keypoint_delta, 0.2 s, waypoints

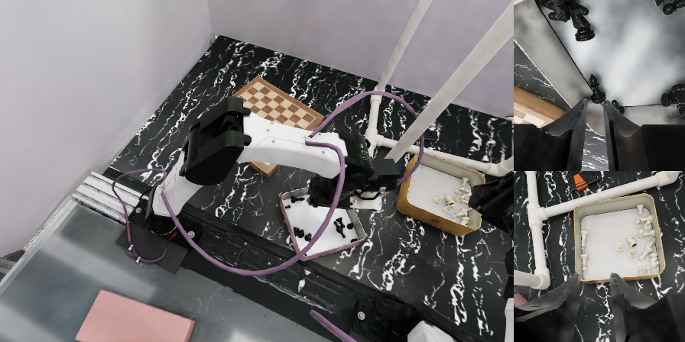R 445 475 223, 39 42 82, 86 16 -49, 30. L 150 649 292, 6 98 19, -14 20 -97, 16. Camera 712, 1 87 49, 100 -1 0

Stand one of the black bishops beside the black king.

R500500500504501498496499502 L501507502498498504497500496
